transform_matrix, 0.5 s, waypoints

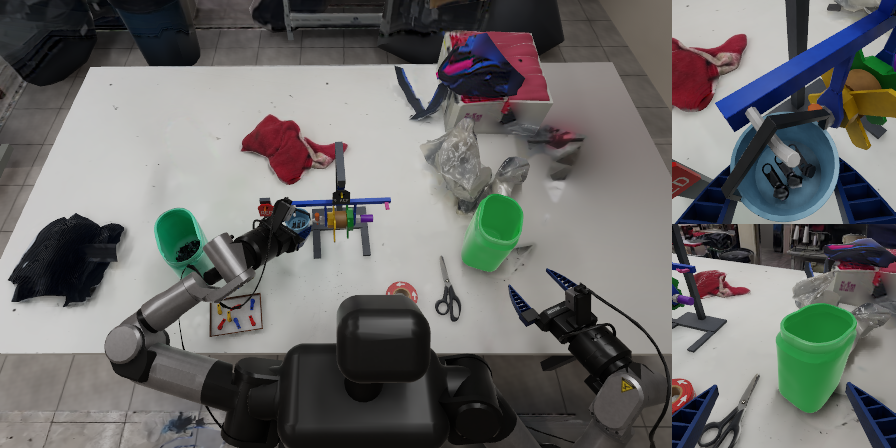R 244 -418 245, 90 35 -28, 37 -93 2, 102. L 455 153 179, 68 -48 -55, -57 -82 0, 64. Camera -125 43 1157, 51 0 -86, -1 -100 -1
right matrix: 0.253 0.367 0.895 0.244 0.124 -0.930 0.347 -0.418 0.960 0.024 -0.280 0.245; gripper: 0.102
left matrix: 0.451 -0.573 0.685 0.455 -0.312 -0.820 -0.480 0.153 0.836 0.003 -0.548 0.179; gripper: 0.064

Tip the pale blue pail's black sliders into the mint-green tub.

left matrix: 0.447 -0.573 0.687 0.427 -0.312 -0.819 -0.481 0.161 0.838 0.001 -0.545 0.195; gripper: 0.050
